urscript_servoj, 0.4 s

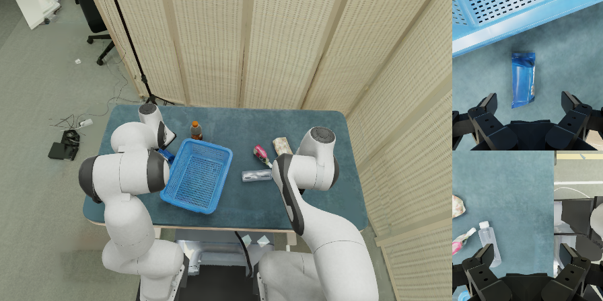R joints 0 -40 -1 -154 -1 112 44, 326 -260 304, -3 -1 -100, -100 -1 3, 85. L joints 0 16 10 -131 -3 146 87, 527 345 98, 0 2 -100, -87 50 1, 85. Camera -88 -5 1255, 48 2 -88, 8 -100 2
servoj([-0.0068, -0.7035, -0.0135, -2.6823, -0.0164, 1.9539, 0.7663]) # right
rq_move(0) # right
servoj([-0.0061, 0.2751, 0.1757, -2.2789, -0.0545, 2.5535, 1.5154]) # left
rq_move(0) # left

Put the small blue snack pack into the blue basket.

servoj([0.0147, 0.3377, 0.1558, -2.2545, -0.0926, 2.5893, 1.5537]) # left
